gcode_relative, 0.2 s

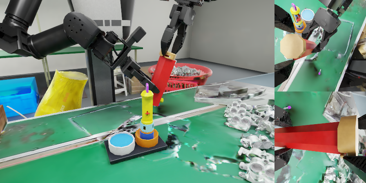R 293 110 144, 16 72 -68, 96 -28 -7, 47. L 315 147 280, -15 -27 -95, -46 87 -18, 66. Camera 835 -222 366, -85 39 -34, 42 91 -2

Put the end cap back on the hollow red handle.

T1 G91 G1 X0.0 Y0.0 Z0.0 A0.0 B0.0 C0.0 S31.1
T2 G91 G1 X2.9 Y4.3 Z9.2 A0.0 B0.1 C0.2 S66.0
